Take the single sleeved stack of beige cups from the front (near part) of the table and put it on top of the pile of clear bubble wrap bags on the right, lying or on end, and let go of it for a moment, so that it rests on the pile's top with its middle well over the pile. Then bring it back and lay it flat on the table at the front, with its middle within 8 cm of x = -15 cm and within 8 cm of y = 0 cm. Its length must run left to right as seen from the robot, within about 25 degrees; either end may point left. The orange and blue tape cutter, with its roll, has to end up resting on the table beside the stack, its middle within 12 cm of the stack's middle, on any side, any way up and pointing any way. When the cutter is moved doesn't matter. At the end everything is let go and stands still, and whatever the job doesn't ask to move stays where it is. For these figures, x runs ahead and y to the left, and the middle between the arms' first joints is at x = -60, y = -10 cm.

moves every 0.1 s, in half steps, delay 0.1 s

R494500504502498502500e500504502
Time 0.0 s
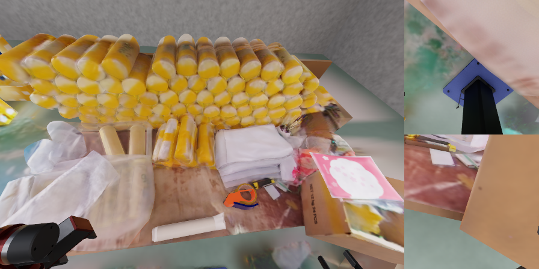C552 R622659244494536593595473517078e630628111 L405660252501600500570499572078e424637208

R473498513504494506500e499512510
R445494525507490512500e499524522
R414486537513484519500e498536536
R389480546515478523500e497546548
R365472549519472525500e497552562
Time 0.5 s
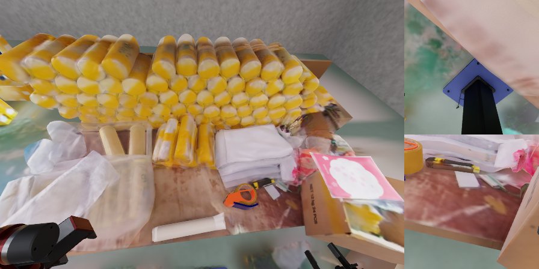C552 R608657250481528594595483525078e630634117 L405660252501600500570499572078e424637208

R343460545520466529500e496556574
R326454538520460529500e495558588
R312442527520452529500e492556600
R307440511521448527500e496552614
R306442493521444521500e491542622
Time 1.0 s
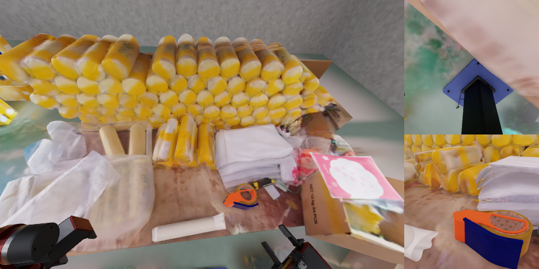C552 R562645259442501582582501558078e628648139 L405660252501600500570499572078e424637208

R305446473517438517500e489534632
R320460458516436509500e488522640
R337478445514434501500e488508644
R357498438510434493500e488494646
R385522441509438484500e486480643
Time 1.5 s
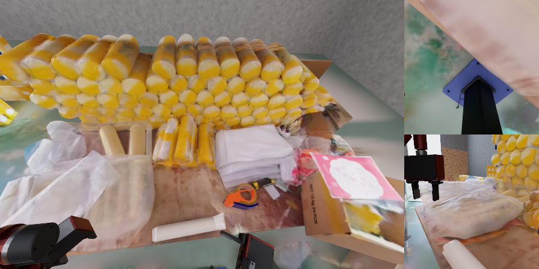C552 R514636247407486534535499594078e625653174 L405660252501600500570499572078e424637208

R413544449509444474500e486466637
R442562467508450466500e487452631
R469574488506456460500e487442625
R495578512505464454500e486432615
R518576535505474452500e486426603
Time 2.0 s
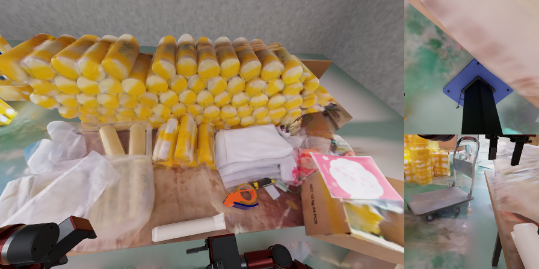C552 R497652237402513486485494599078e622643208 L405660252501600500570499572078e424637208

R537568558505482452500e489422592
R552556575505488452500e488420579
R559540585507496454500e488422567
R561526588506500458500e491428556
R561514584506504464500e492434544
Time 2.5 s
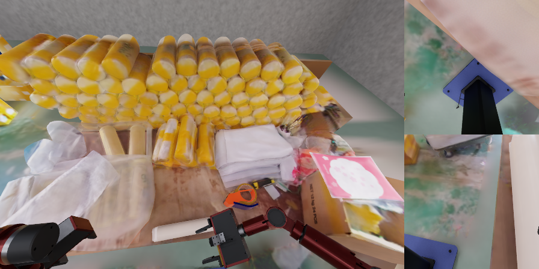C552 R509667253419554475472503596078e619624229 L405660252501600500570499572078e424637208

R556502575506506470500e496442534
R549496563505506476500e497452526
R535494548503506482500e497466518
R520496529503504490500e497480510
R507498510e500494504
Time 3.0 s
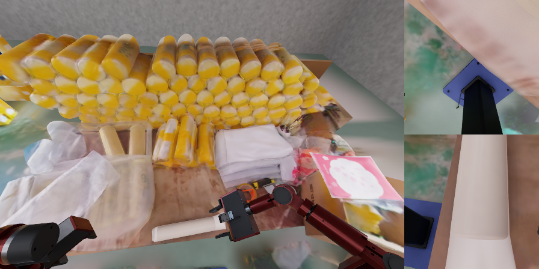C552 R521668269433571480477506597078e617611236 L405660252501600500570499572078e424637208

hold
hold
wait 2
R492510500502504498500
R486518499506508496500
R484522497508508496500
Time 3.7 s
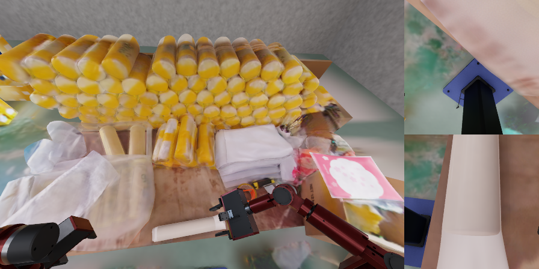C552 R520669270433573484480504598078e617611237 L405660252501600500570499572078e424637208

R484524497508508496500
R490514495504504498500e497520490
R494508496e491522489
R488508497
R490510497
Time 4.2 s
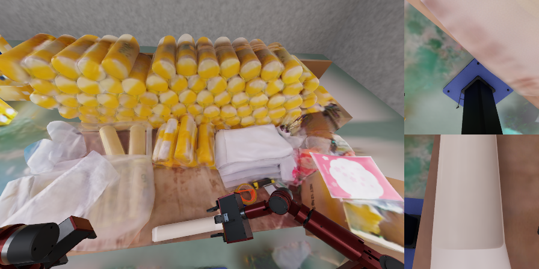C552 R518673269434575490485500599078e617614235 L405660252501600500570499572078e424637208

R490510497
R492512498500500500495
R492512498500500500495
R490510497500500500495e485516489
R490510497e483518489
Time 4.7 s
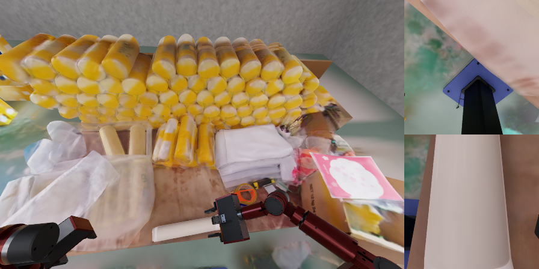C552 R516676269434575490485500599074e614616234 L405660252501600500570499572078e424637208

R486510495
R490512497
R490510497500500500494
R490510497500500500495
R490512497
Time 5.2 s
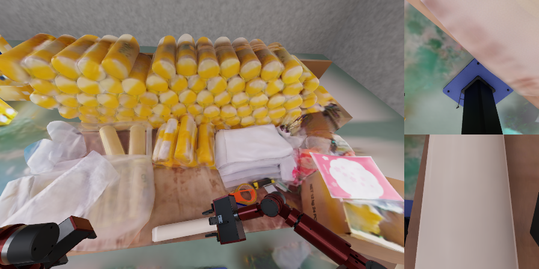C552 R513679269434574490485500599069e610618232 L405660252501600500570499572078e424637208

R492512498
R492510496500498500495
R490510497500500500495
R492506498500500500484
R498502498500500500484
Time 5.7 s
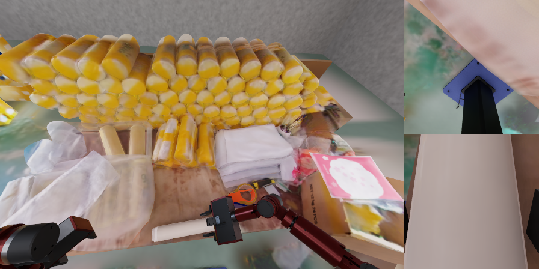C552 R511682268434574490485500599060e607619231 L405660252501600500570499572078e424637208

R500500500500500500484
R500500500500500500484e494506496
R500500500500500500484
R498500498500500500492
R500502500500500500492
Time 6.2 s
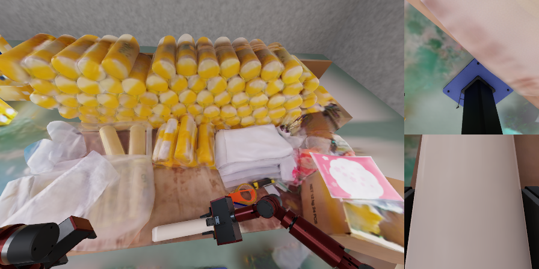C552 R511682268434574490485500599050e608620230 L405660252501600500570499572078e424637208

R502488500500510506492
R502476496501520510490
R506482496500518508490
R506482498500518508490
R504474500501524510490
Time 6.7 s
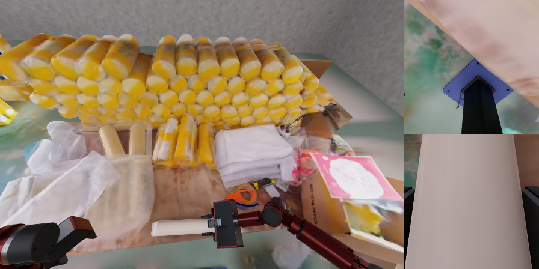C552 R511678267429570498498500600050e616622230 L405660252501600500570499572078e424637208

R506480498502518508490
R506480498502516508490e531516488
R504474500501522510490e533516486
R502478500501518510490
R504490502502508504490
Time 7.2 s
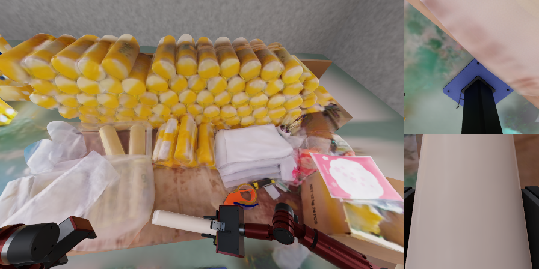C552 R511672266424564513517500599050e625625228 L405660252501600500570499572078e424637208

R502496502
R500498504
R500498504
R500498504
R500498504
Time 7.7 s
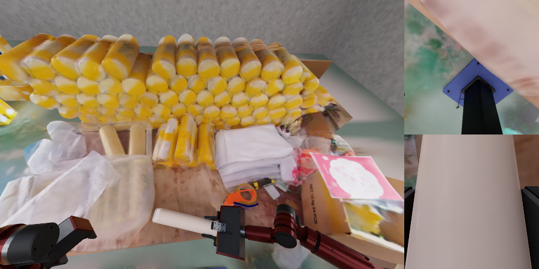C552 R512671266424563514519500598050e626625228 L405660252501600500570499572078e424637208

hold
hold
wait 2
R502494508e500500500
R507482526504504500490e500498502
R515464551508508500490e502496502
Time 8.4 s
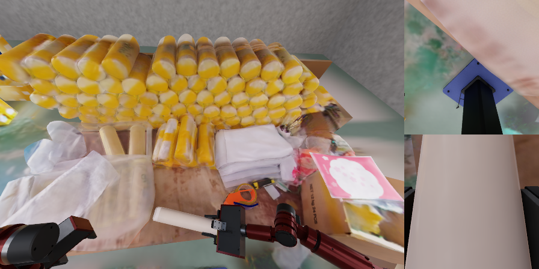C552 R512670268424563516520499598050e626625228 L405660252501600500570499572078e424637208

R524448573510512503490e504496504
R535436594512518503490e504494504
R550428609514522503490e504494506
R565420618514528503490e506494504
R581422621510532503490e504496506
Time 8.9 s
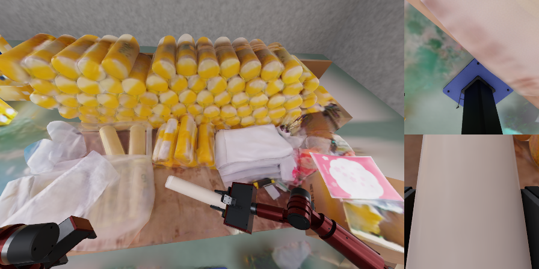C552 R522655292427560534535489593050e627624229 L405660252501600500570499572078e424637208

R595426620508534502490e502496506
R608434614504536502490e502498506
R616444605500538504490e500498506
R621458591496538506490e500500504
R620474575492538506490e500500504
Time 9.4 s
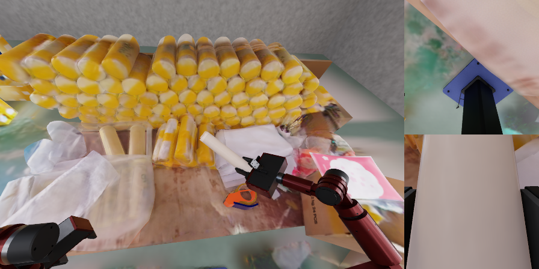C552 R551639322443557558564487576050e628623230 L405660252501600500570499572078e424637208

R613486560490536505490e498500504
R602496546490530505490e496502504
R586504533490526507490e496502502
R567508522490522507490e496500502
R547508513492514504490e496500504
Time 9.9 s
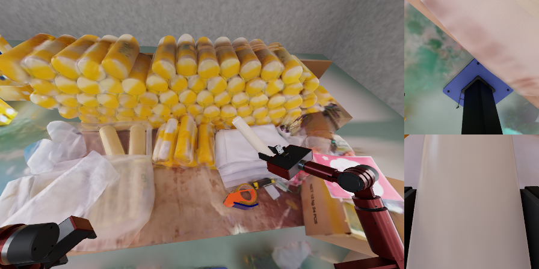C552 R578638335459561567584497555050e627624231 L405660252501600500570499572078e424637208

R526504507494508502490e498498502
R508500502e500498502
hold
hold
hold
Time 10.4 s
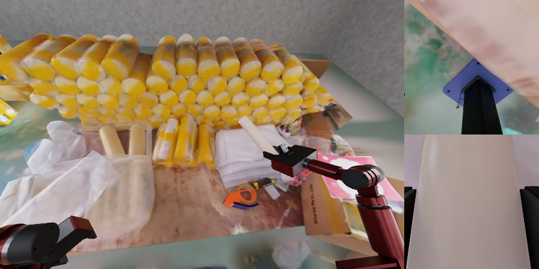C552 R583639336461563567586500550050e627623231 L405660252501600500570499572078e424637208

hold
R502506502498500500490
R502514504494500498490
R500514504494500496490
R498510504494500496490e515478511
R500510504e520478509
R508510504496500496490
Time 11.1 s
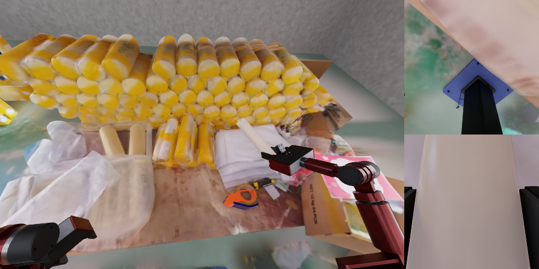C552 R583642337462567564586500550050e627620233 L405660252501600500570499572078e424637208

R502508502
R500506502496500498490
R500508502
R500504502498500498490
R500504502496500498490e508486506
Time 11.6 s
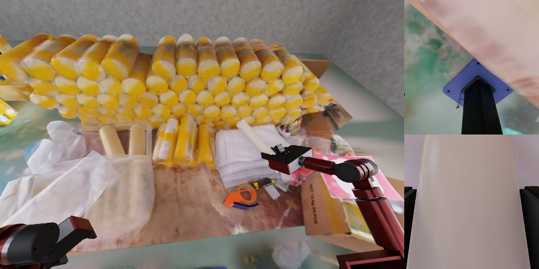C552 R584644337464570562587500550050e628618234 L405660252501600500570499572078e424637208

R500504502e508484506
R504506502498500496490
R502506502
R500502502
R500504500498500500490
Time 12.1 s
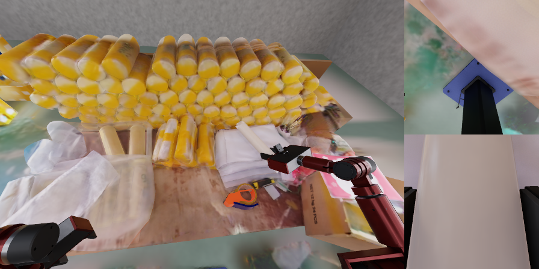C552 R584645338465572560587500550050e629615235 L405660252501600500570499572078e424637208

R500504500496500498490
R500504502
hold
R498504500
R498504500
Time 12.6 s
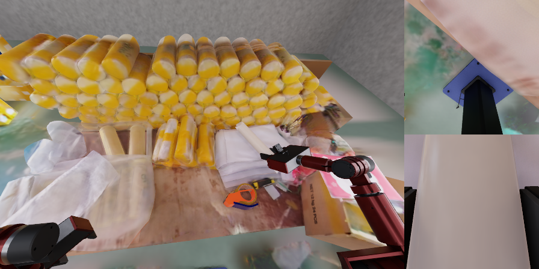C552 R584646338466573559587500550050e628614236 L405660252501600500570499572078e424637208

R500506500
hold
R500502500498500500530
R500500500498500500530
R500498500500498500516
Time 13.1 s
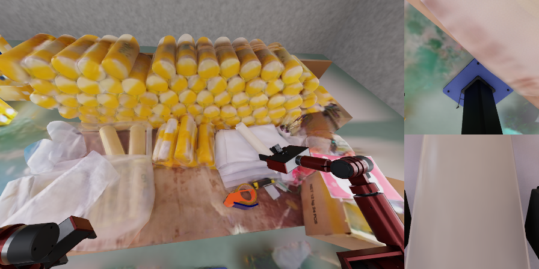C552 R584647338466574559587500550070e628614236 L405660252501600500570499572078e424637208

hold
hold
hold
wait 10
R500500500500500500492
R500500500500500500492
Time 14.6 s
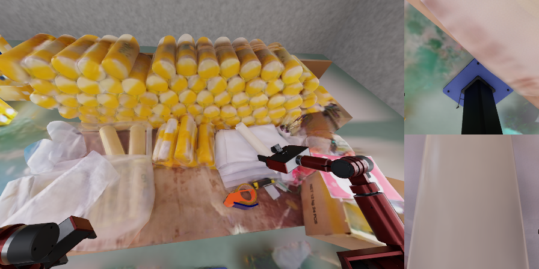C552 R583647338466574558586500551077e628614236 L405660252501600500570499572078e424637208

R500500500500500500484
R500500500500500500484
R500500500500500500484
R500500500500500500484
R500500500500500500484
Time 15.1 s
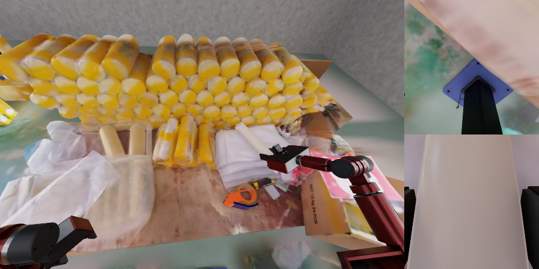C552 R583647338466574558586500551051e628614236 L405660252501600500570499572078e424637208

R500500500500500500484
R500500500500500500492
R500500500500500500492
R500488496504500502492
R500478492508500504490
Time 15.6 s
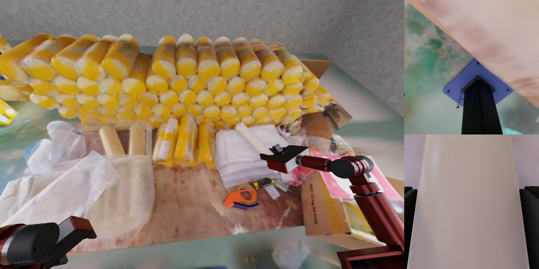C552 R583646338465573559586500551050e628615236 L405660252501600500570499572078e424637208

R501476490510498505490
R501476490510498505490
R500484494506498504490
R500494498
hold
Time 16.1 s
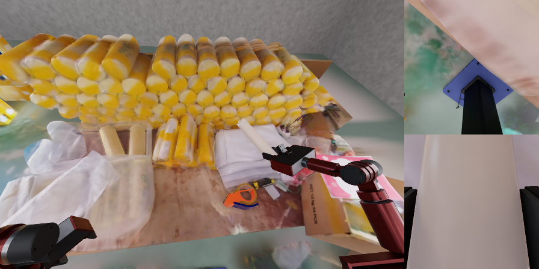C552 R583641336462568563585500552050e631618233 L405660252501600500570499572078e424637208

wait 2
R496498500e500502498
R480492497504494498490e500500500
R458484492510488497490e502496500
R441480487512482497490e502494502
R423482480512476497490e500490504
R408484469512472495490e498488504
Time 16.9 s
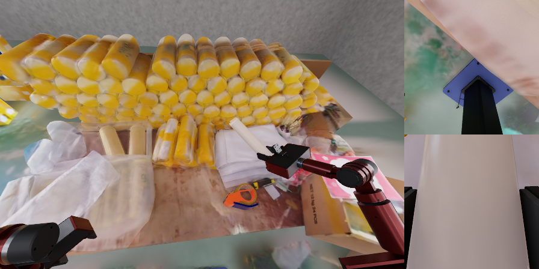C552 R573637333456563563579495561050e631618233 L405660252501600500570499572078e424637208

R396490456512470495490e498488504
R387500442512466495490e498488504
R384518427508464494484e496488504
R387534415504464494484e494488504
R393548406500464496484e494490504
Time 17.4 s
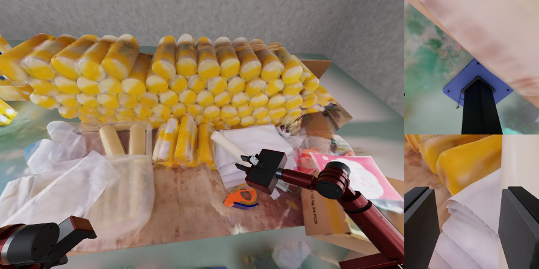C552 R543637318439559553556485581031e630614235 L405660252501600500570499572078e424637208

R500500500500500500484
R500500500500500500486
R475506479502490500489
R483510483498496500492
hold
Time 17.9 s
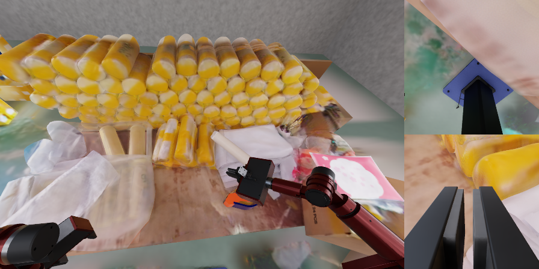C552 R534640311435560547548485587002e630613235 L405660252501600500570499572078e424637208

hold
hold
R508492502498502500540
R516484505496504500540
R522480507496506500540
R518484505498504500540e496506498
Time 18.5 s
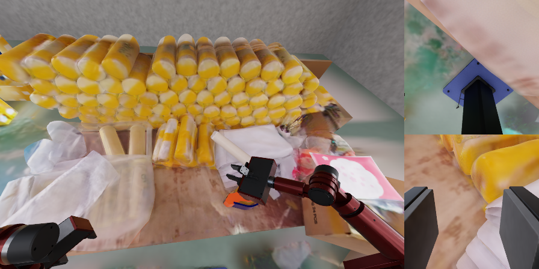C552 R536639311436561547549487586042e631612236 L405660252501600500570499572078e424637208

R520488507498504498528e494512496
R520492505494506500510
R524490507494508500500
R528490510494508498500
R520492507496504498500e496508498
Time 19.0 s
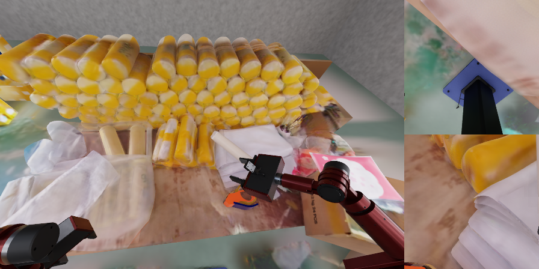C552 R542636313439564547554489584078e632612236 L405660252501600500570499572078e424637208

R520496507496506500500e494514496
R520498505494508502500
R522498505496506500500
R524498507496506498500
R528498508494506498500
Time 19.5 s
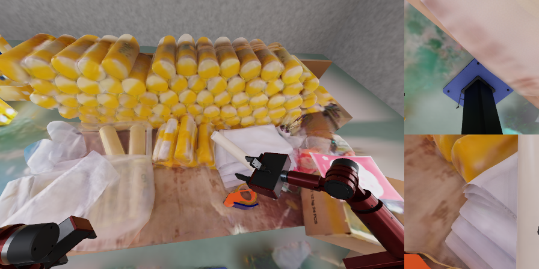C552 R548635314442566548558492581078e632612236 L405660252501600500570499572078e424637208

R524496507496506500500e494510498
R524498507496506500500e490514495
R520500505494506500500
R520498507496506500500
R520498507496506500500
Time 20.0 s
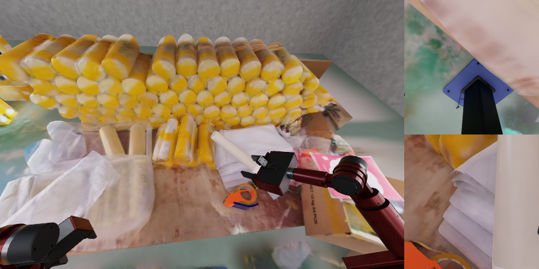C552 R554635316446569548563495578078e632612236 L405660252501600500570499572078e424637208

R520500505496506498500
R520498505496504498500e494506500
R518498505496504500500e490508499
R510498503
R512500503498504500500
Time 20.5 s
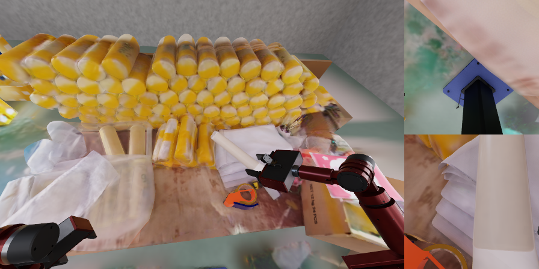C552 R559634317449571548566497575078e632612236 L405660252501600500570499572078e424637208

R512500505
R512500505498504500500
R512500503
R510500503498502498500e488506499
R508500502e484508499
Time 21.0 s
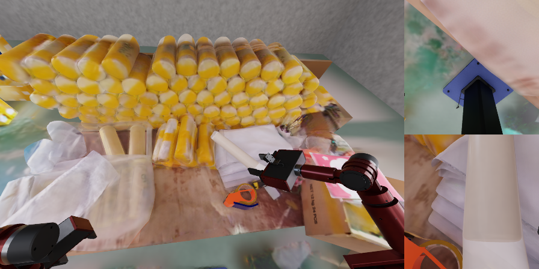C552 R562634318451572548568498573078e632612236 L405660252501600500570499572078e424637208

R500498500498502502500
R504500500
R506500502
R508500502498502500500
R506500502
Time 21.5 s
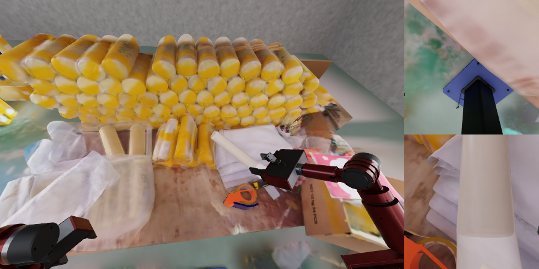C552 R563634319451573548569499573078e631613236 L405660252501600500570499572078e424637208

R506500502
R506500500498502500500e488506499
R506500500e486508499
R500500500
R504502502498502500500
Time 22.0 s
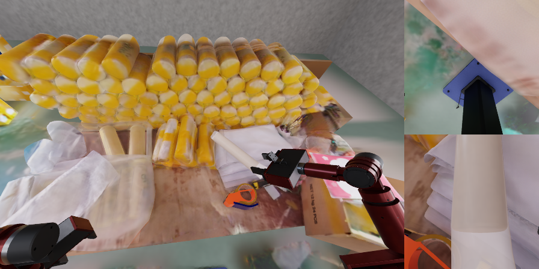C552 R565634319452574547570500572078e630614236 L405660252501600500570499572078e424637208

R504500502
R504498500
R504500500
R506500502500502498500
R504500502
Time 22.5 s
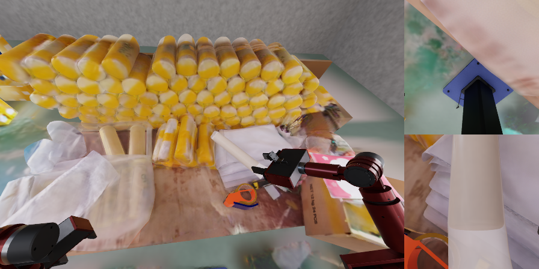C552 R566634319453574547571500571078e630614236 L405660252501600500570499572078e424637208

Re492504500
Re492506500
hold
hold
hold
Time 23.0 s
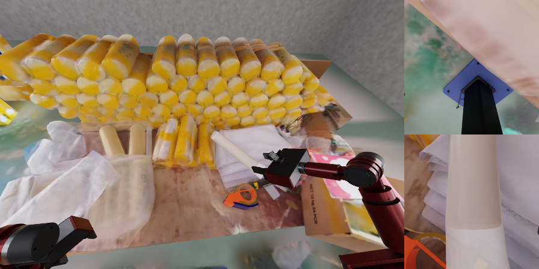C552 R566634319453574548571499571078e629614236 L405660252501600500570499572078e424637208

hold
hold
hold
R496510506
R493520512
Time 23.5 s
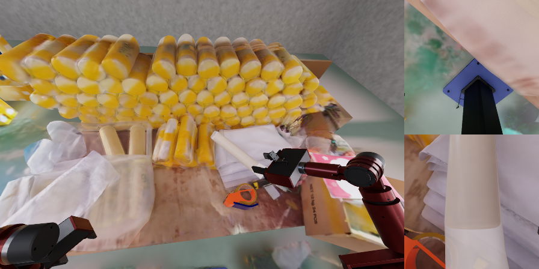C552 R566634320453574548571499570078e628614236 L405660252501600500570499572078e424637208

R491522514498500502500
R491522516
R493512510
R494508504
R494510506
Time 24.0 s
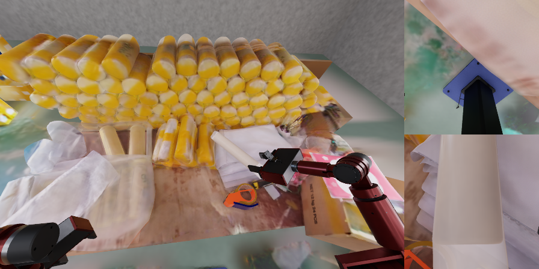C552 R564639323453574547571501570078e626614236 L405660252501600500570499572078e424637208

R494512506
R494510506
R494510506500500500496
R494510506e484506499
R494510506e482506499
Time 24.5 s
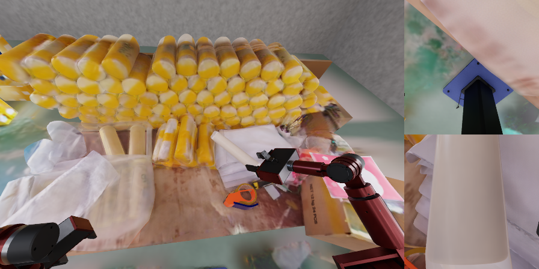C552 R563642325453574547571500570076e624614236 L405660252501600500570499572078e424637208

R490510503
R494512506
R494512506
R494510506500500500494
R494510506500500500494
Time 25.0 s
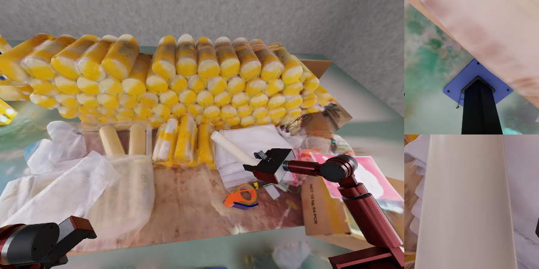C552 R561645326453574547571501570074e622615236 L405660252501600500570499572078e424637208

R494510506
R494510506
R494510506500498500495
R494510506
R496504502
